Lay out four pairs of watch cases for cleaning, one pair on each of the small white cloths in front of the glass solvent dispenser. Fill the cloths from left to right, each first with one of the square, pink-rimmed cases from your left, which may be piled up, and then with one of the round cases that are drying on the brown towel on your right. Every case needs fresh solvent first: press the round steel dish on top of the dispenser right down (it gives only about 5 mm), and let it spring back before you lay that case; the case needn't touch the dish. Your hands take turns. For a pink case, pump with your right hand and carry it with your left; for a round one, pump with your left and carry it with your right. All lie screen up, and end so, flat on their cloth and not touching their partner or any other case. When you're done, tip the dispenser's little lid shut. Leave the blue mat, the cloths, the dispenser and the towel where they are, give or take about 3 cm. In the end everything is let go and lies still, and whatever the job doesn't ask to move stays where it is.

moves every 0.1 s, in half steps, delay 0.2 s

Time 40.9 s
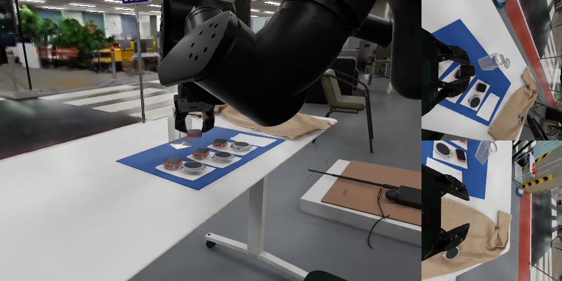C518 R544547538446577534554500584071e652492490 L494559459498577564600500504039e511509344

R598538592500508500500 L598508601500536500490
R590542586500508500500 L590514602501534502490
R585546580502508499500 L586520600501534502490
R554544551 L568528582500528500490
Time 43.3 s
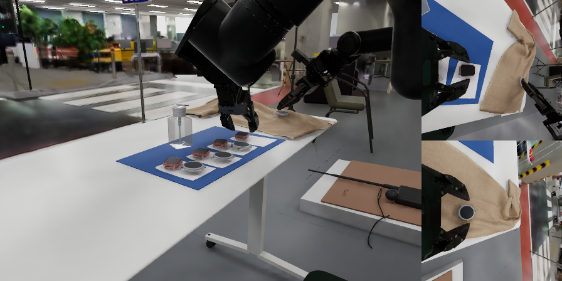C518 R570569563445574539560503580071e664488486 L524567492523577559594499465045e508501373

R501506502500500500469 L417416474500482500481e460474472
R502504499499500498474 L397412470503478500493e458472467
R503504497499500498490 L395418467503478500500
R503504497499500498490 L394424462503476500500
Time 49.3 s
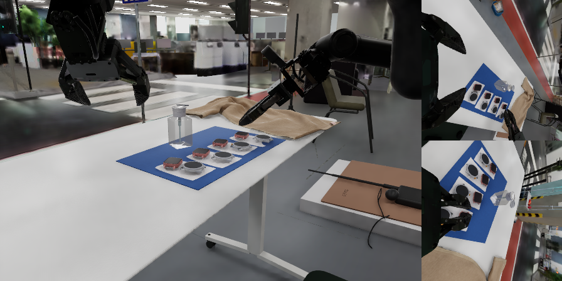C518 R516560485424564515517498598006e647507476 L451536412499577564600500502095e498470303

R369460495502502527500
R390470498501500520500
R412478505500500513500
R436486508501500507500
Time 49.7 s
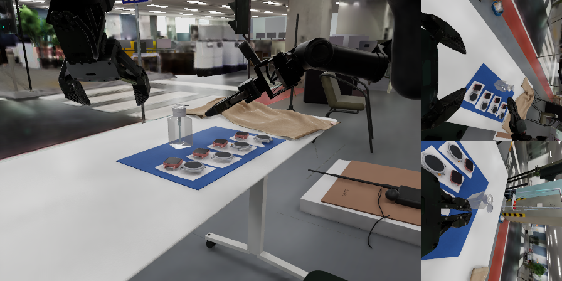C518 R492553485415550516518499598002e632513473 L451536412499577564600500502095e498470303

R451488508
R467492508
R473490505
R484490503
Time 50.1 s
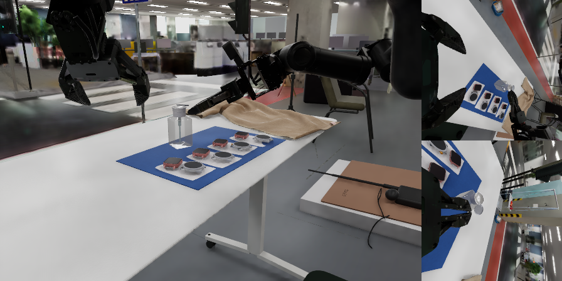C518 R482553486414548516518499598002e623514473 L451536412499577564600500502095e498470303

R491488502
R496490501
R496490501
R496488501
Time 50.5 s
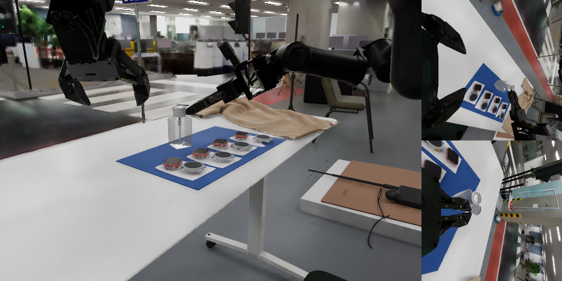C518 R481553486414548516518499598002e621514473 L451536412499577564600500502095e498470303

R496490501
R497492503
R498496501
Re501504492
hold
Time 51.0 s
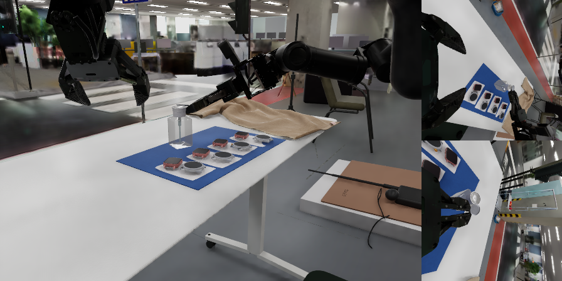C518 R480552486413547516518499598002e621514472 L451536412499577564600500502095e498470303

R503488503
R502476506
R500462506
R499458498
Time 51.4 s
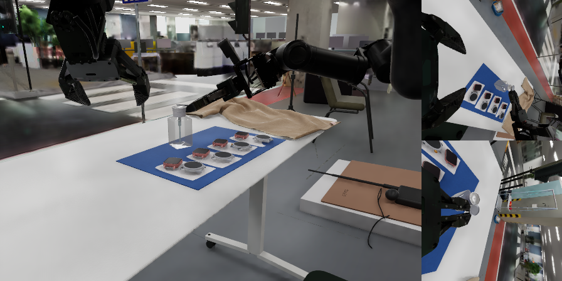C518 R481550486414548516518500598002e621514472 L451536412499577564600500502095e498470303

R495460488
R493462480
R494474471
R492484470
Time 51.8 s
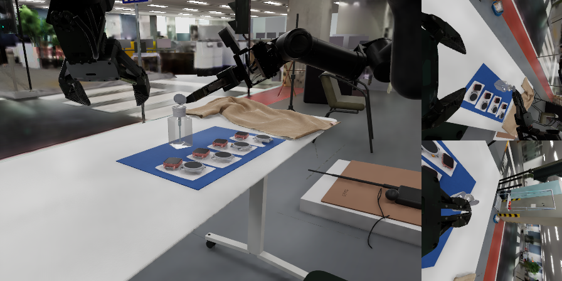C518 R480542484414547517518499598002e619514473 L451536412499577564600500502095e498470303

R494494481
R499498490
hold
hold
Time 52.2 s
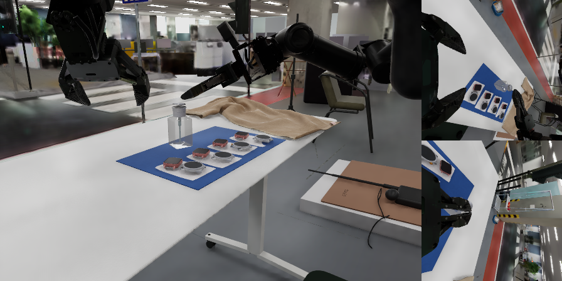C518 R479540480413547516518500598002e618515471 L451536412499577564600500502095e498470303

hold
hold
hold
hold
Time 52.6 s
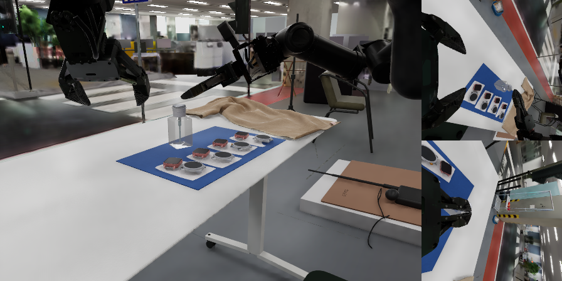C518 R479540480413547516518500598002e618515471 L451536412499577564600500502095e498470303

R517490501
R534478502
R569470525500500500540
R595468545500500500540
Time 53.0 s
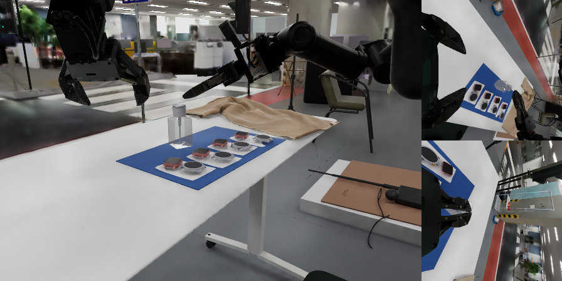C518 R483538480413547516518500598002e623514472 L451536412499577564600500502095e498470303

R610480572500502500540
R610488582501502502540
R611498595501502502540
R609504596500500500540
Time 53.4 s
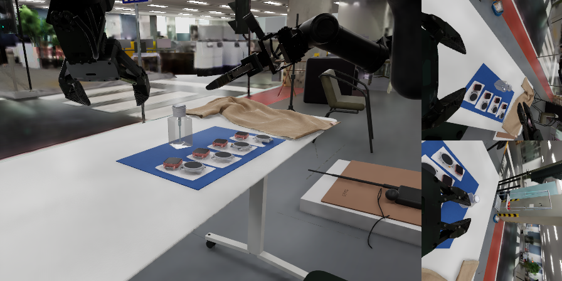C518 R503534492413547516518500598051e641508476 L451536412499577564600500502095e498470303

R601510595502502499529
R594512593502502499516e574456494
R569512570500502497507e547472491
R550510555
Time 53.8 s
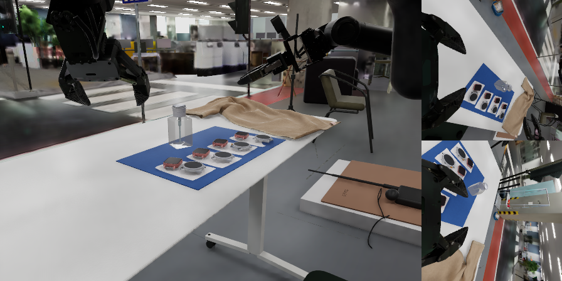C518 R522535510413546515517500599092e659498479 L451536412499577564600500502095e498470303

R522502526
R509504511
hold
hold
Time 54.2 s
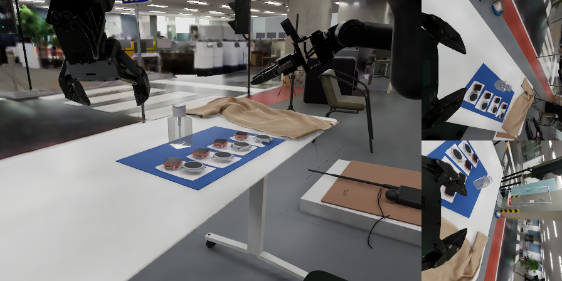C518 R529536516414547516518500598094e664495478 L451536412499577564600500502095e498470303

hold
hold
hold
hold
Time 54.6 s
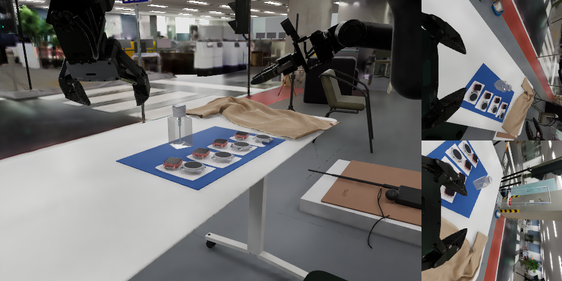C518 R529536516413547516518500598094e664495478 L451536412499577564600500502095e498470303

hold
hold
hold
hold
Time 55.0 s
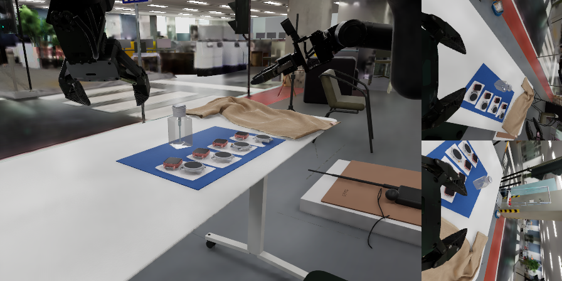C518 R529536517413547516518500598094e664495478 L451536412499577564600500502095e498470303

hold
hold
hold
hold
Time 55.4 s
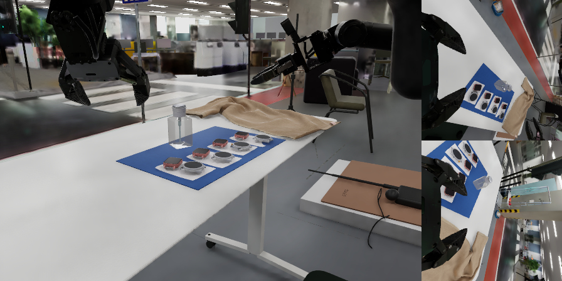C518 R529536516413547516518500598094e664495478 L451536412499577564600500502095e498470303

done
